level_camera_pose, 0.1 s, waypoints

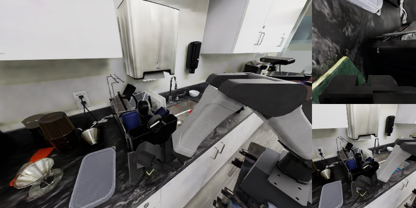R -16 451 326, -41 65 64, -15 -74 66, 0. Camera 620, -1 47 88, 100 1 0
R496613332459565564485426566000

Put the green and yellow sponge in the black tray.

R494613327461566564486427567000
